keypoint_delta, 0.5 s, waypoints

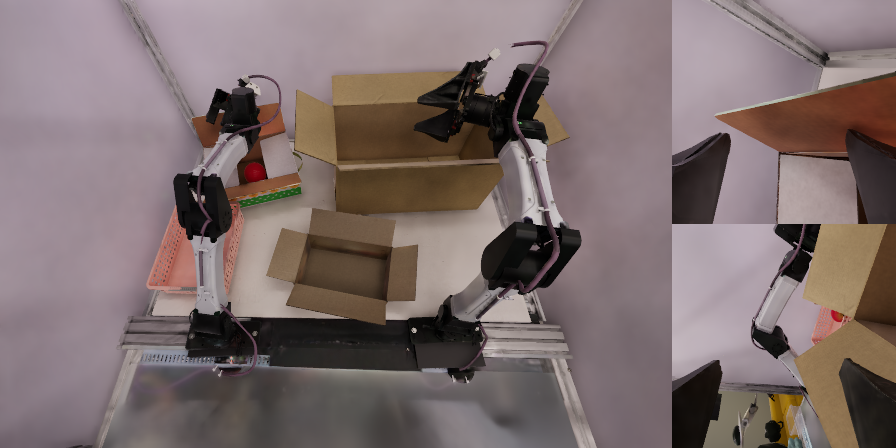R 190 418 529, -90 6 42, 17 96 23, 87. L -366 614 753, -58 25 78, 67 69 27, 87. Camera 838, 0 87 50, 100 1 0

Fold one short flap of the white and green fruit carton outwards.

R500500500501504501499496499 L476529546515484513512488513
